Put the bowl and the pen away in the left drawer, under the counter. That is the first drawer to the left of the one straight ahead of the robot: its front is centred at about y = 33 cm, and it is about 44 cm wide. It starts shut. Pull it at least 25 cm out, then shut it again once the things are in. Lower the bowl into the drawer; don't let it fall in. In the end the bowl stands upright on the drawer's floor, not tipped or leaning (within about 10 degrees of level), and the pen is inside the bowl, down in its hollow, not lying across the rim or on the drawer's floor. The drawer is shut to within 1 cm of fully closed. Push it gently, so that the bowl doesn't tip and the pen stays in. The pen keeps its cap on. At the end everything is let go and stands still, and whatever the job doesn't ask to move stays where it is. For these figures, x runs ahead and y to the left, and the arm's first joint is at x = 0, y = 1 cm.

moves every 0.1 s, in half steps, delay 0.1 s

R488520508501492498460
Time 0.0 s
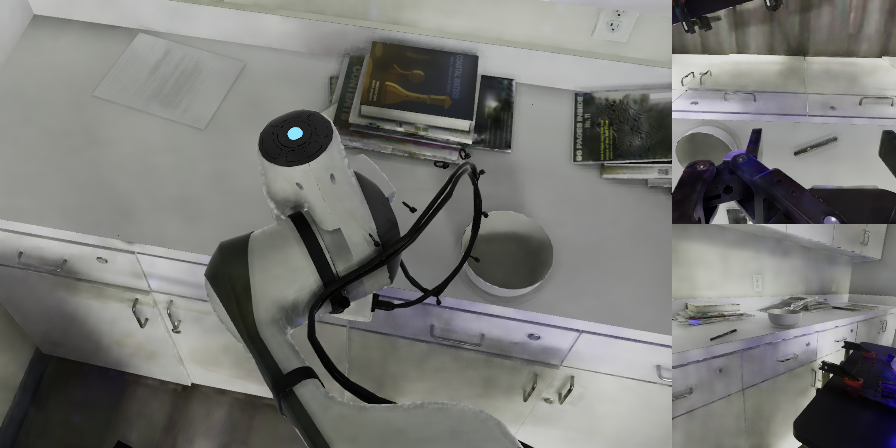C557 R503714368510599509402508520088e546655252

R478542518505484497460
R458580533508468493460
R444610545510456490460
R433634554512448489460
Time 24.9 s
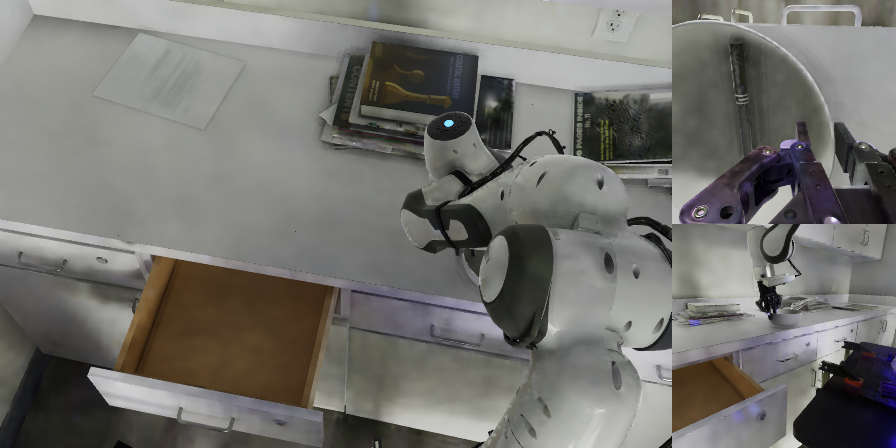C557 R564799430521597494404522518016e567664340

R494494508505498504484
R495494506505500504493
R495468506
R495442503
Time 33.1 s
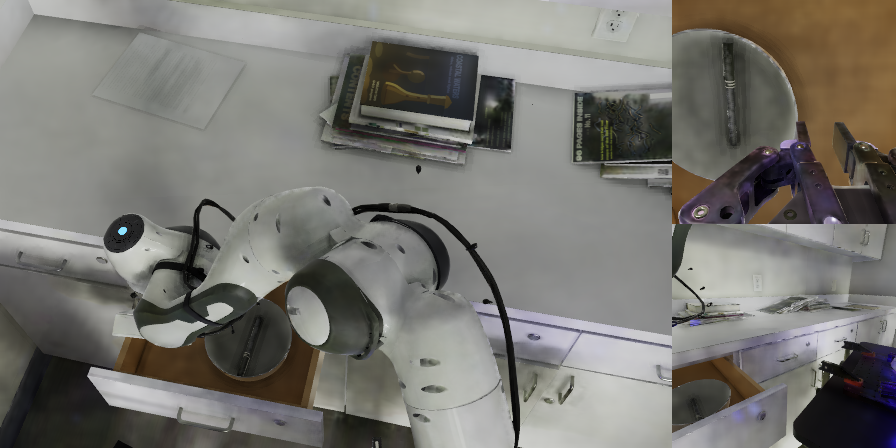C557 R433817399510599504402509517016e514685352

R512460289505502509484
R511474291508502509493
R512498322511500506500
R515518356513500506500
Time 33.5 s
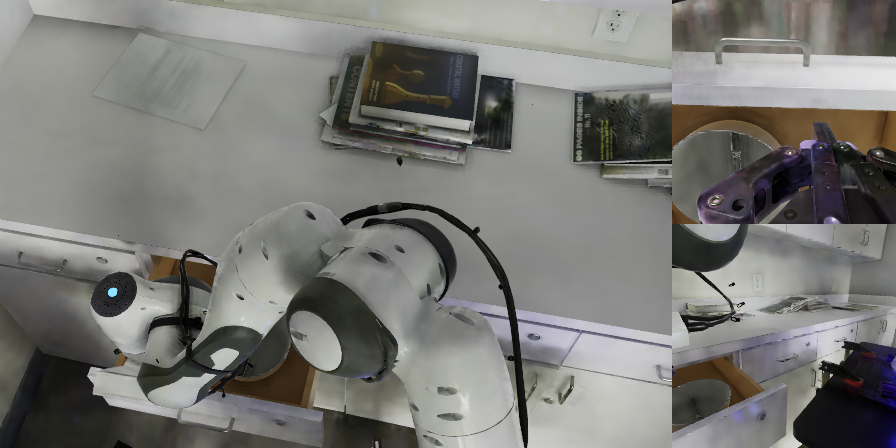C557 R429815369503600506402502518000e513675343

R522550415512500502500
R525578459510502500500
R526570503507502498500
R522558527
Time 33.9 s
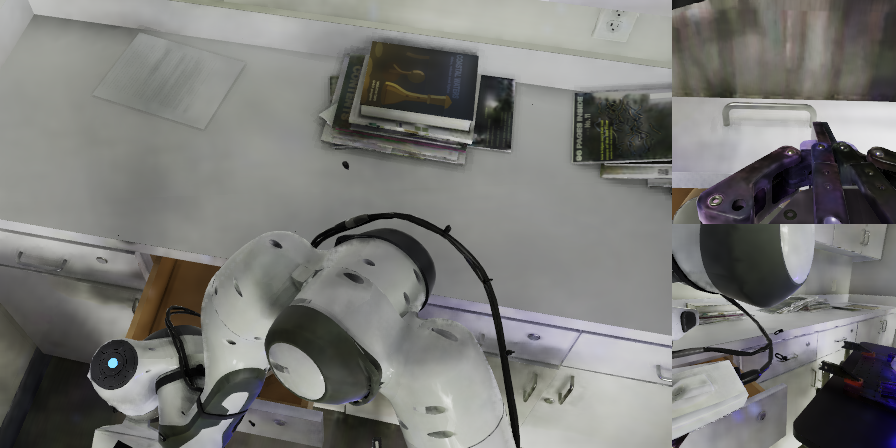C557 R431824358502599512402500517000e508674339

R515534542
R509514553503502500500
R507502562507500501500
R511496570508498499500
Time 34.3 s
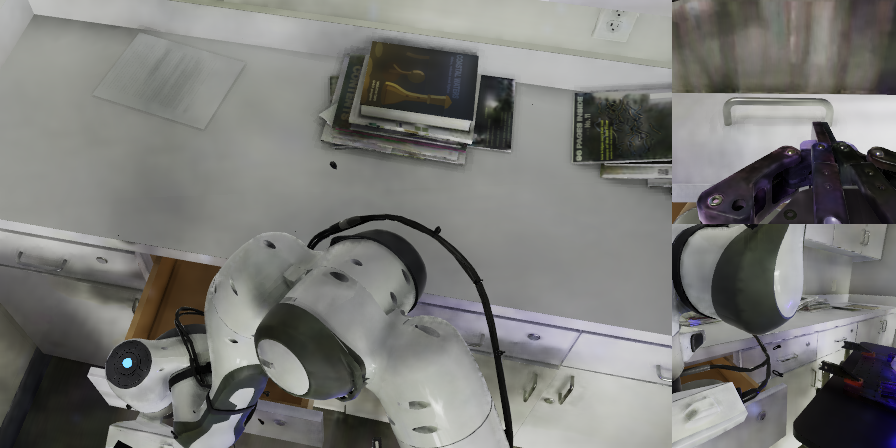C557 R433829365503599513402500519000e506678341

R516496589514498498500
R522496617519498495500
R527498642523498493500
R528498653526500493500
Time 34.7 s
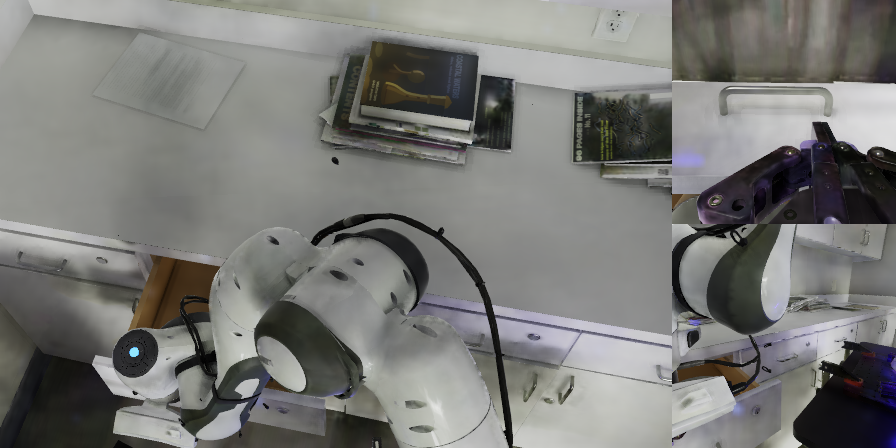C557 R435829376503598519402499518000e506679342

R529498656526500493500
R528498653526500493500
R527498649526502493500
R527498645526502493500
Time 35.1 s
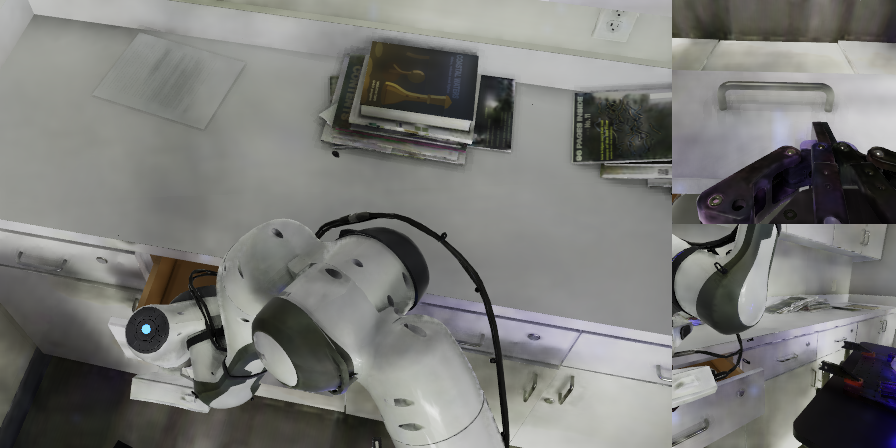C557 R439830396505595530402500517000e505682344

R526498644526502493500
R526498644526502493500
R522498626522502495500
R519498610519502495500
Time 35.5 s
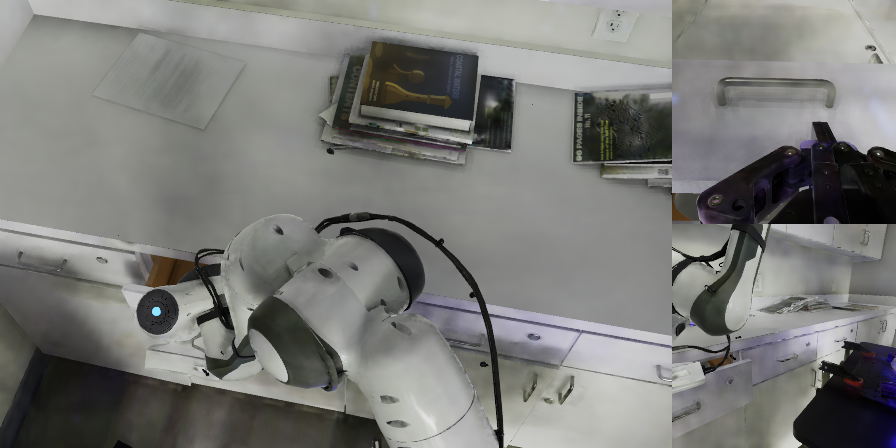C557 R443830414507591541402500517000e504686347

R514496588512502497500
R511496573507502498500
R510496564
R510496562
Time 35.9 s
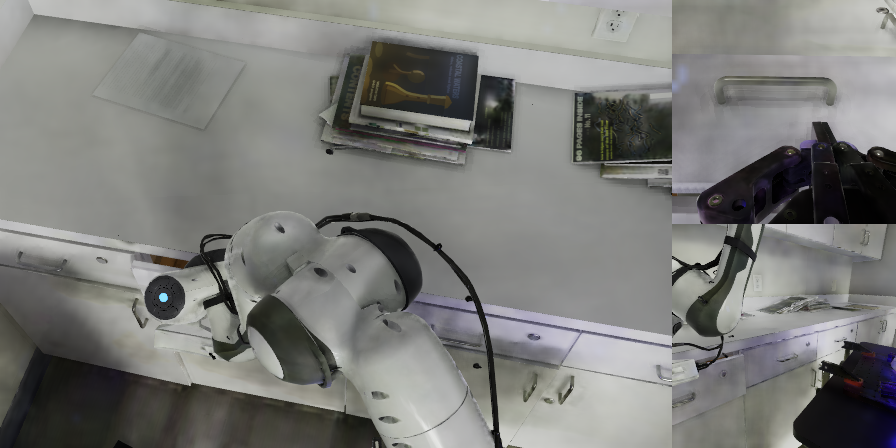C557 R445830424508589545402500519000e504690349

R511496563
R511496563
R508496550
R507496536
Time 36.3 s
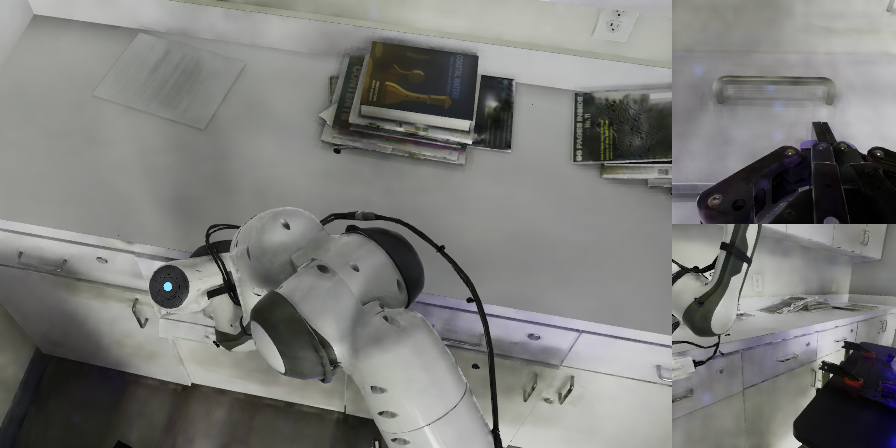C557 R446830430508588546402500518000e504692351

R504496524
R504494521
R504494521
R504494521
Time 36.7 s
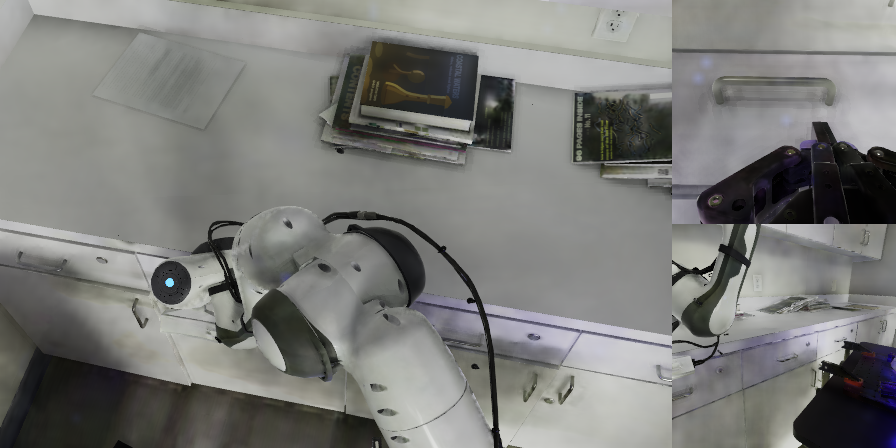C557 R446830431508589546402500518000e505692351

R504494521
R504494521
R504494521
R504494521
R504494521
R504494521
R504494521
R501490496497500500500
R495486471493500499500
R490460436486500502540
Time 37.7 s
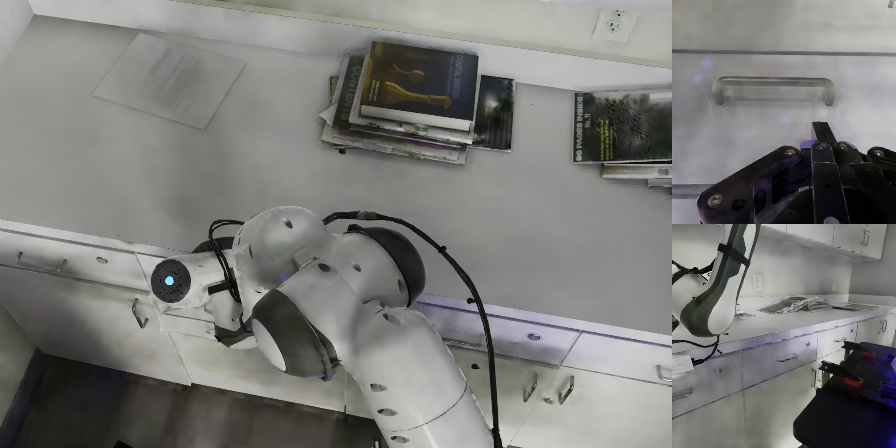C557 R446830431508589545402500518000e505692351

R486432402480500502540
R491394390476500501540
R503364387474500500540
R518368404478500495540
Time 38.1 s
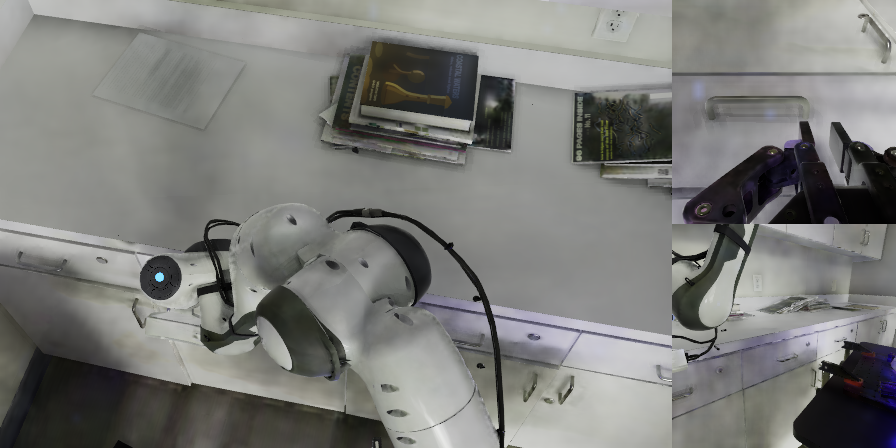C557 R439822421504593537402497518028e508686349

R529386418482500493540
R537428435488498493540
R537462448491498493540
R537486458491500493534
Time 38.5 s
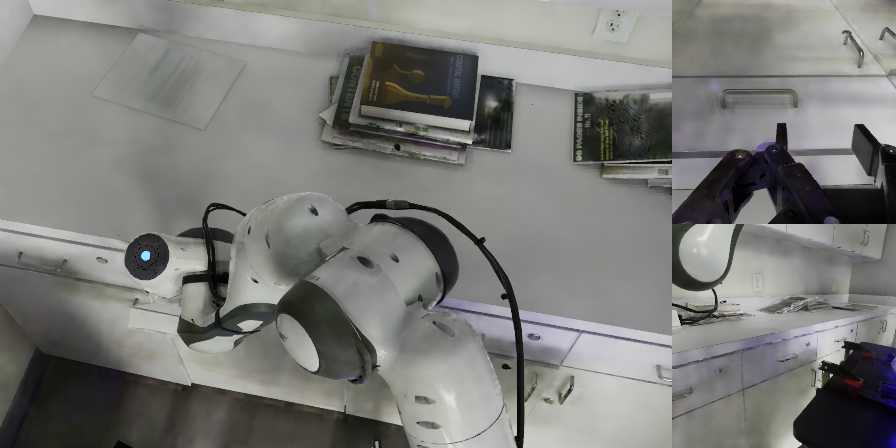C557 R438809415503594533402497518062e513676345

R532494464493500492526
R526492467493500492517
R522490472495500493509
R519486477497500495500
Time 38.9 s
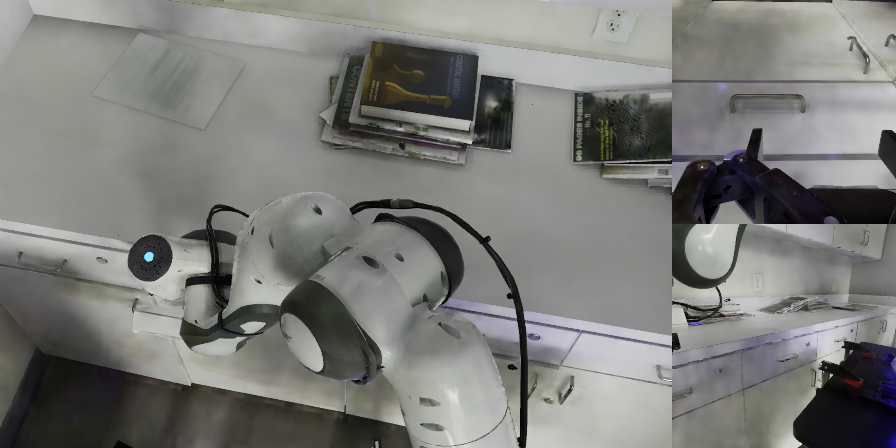C557 R440810413504595531402499518088e514674344

R515486484
R510490490
R505496497
hold
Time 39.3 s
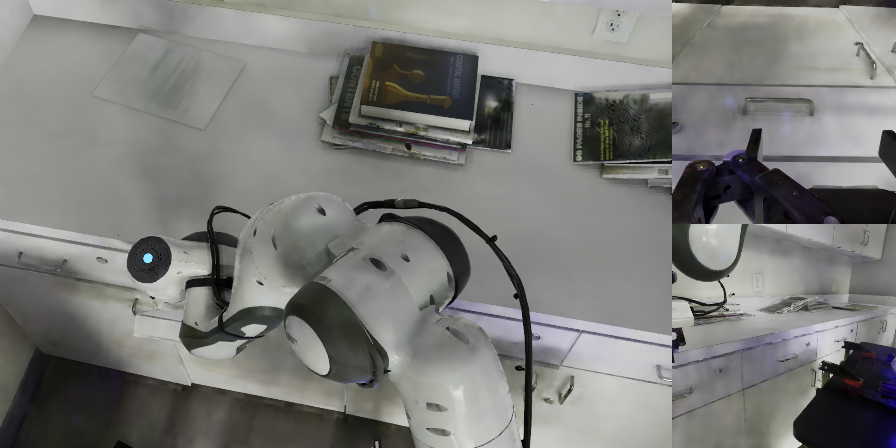C557 R442807410506595530402500518088e515672343

R498504503
R496504505
R495504503
R495504503
R495504503
R495504503
R495504503
R495504503
R495504503
R495504503
R495504503
R495504503
R496504502
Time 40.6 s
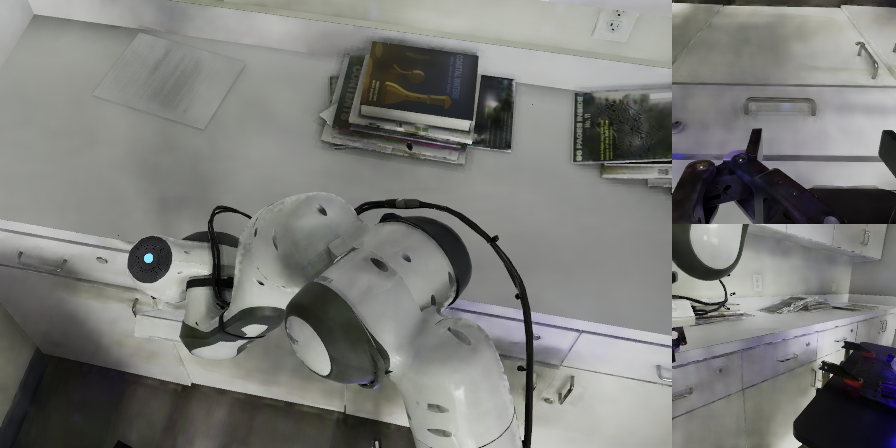C557 R443807411506595530402500518088e515672342

hold
hold
hold
hold
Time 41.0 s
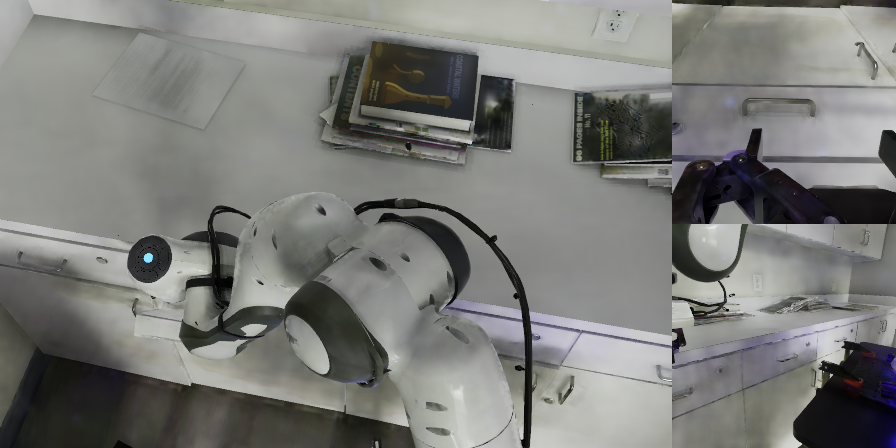C557 R442808411506595530402500518088e515673343

hold
hold
hold
hold
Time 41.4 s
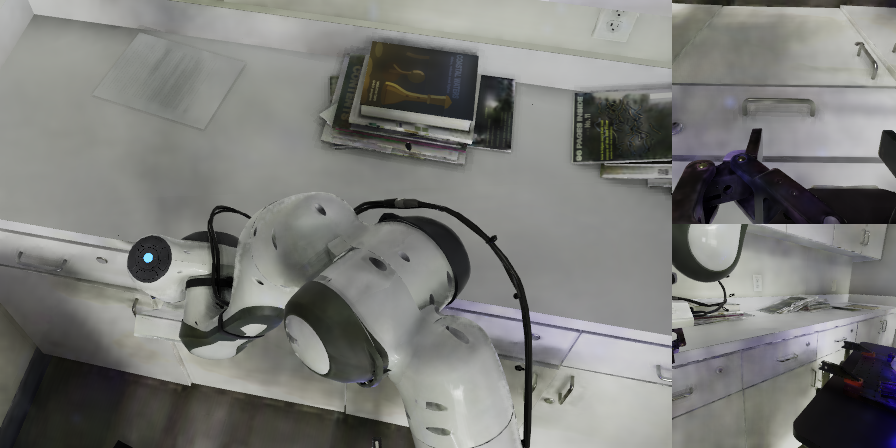C557 R442808411506595530402500518088e515673343

done
